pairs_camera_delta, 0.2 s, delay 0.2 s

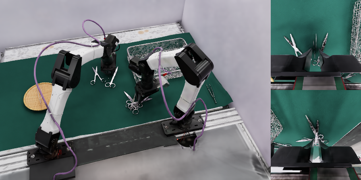R 23 45 1211, 0 63 78, 42 70 -57, 16. L -143 -99 1341, 1 24 97, 100 2 -1, 26. Camera 1008, 0 -62 -78

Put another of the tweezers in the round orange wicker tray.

R: rotation rx=+0.0 ry=+0.1 rz=+0.2 grip=+1 | L: position x=-2 y=+6 z=+3 rotation rx=-0.8 ry=-0.3 rz=+0.2 grip=-26
